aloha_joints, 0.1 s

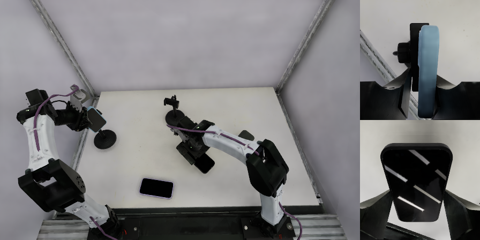R joints 43 115 89 -54 3 -1, 289 -42 72, 18 10 -98, 69 -72 5, 76. L joints 29 99 97 -60 42 57, 386 425 234, 61 -41 -68, -61 -79 -6, 24. Camera -81 20 904, 57 2 -82, -1 -100 -2
[0.502, 1.734, 1.697, -1.046, 0.726, 0.997, 0.26, 0.753, 2.003, 1.557, -0.934, 0.053, -0.010, 0.83]

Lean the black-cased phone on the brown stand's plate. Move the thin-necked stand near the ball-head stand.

[0.427, 1.679, 1.721, -1.128, 0.782, 1.063, 0.00, 0.689, 1.891, 1.482, -0.894, 0.152, 0.119, 0.38]
